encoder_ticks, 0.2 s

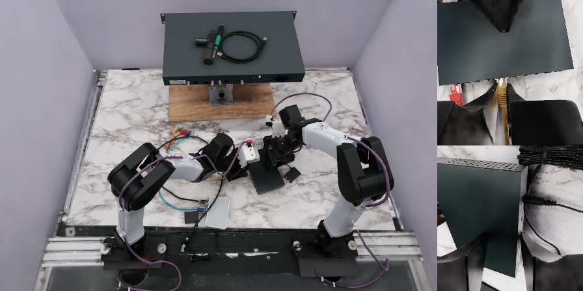R joints 16 101 59 -35 -19 1, 285 -163 33, 11 38 -92, 30 -89 -34, 41. L joints -47 109 50 21 28 16, 258 -65 29, 14 -82 -55, -98 -20 5, 11. Camera -156 40 965, 49 -1 -87, -2 -100 0
2227,3192,2724,1649,1830,2065,41,1515,3286,2622,2291,2363,2227,11

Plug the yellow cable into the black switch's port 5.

2219,3212,2731,1699,1847,2141,40,1571,3348,2724,2210,2478,2344,0
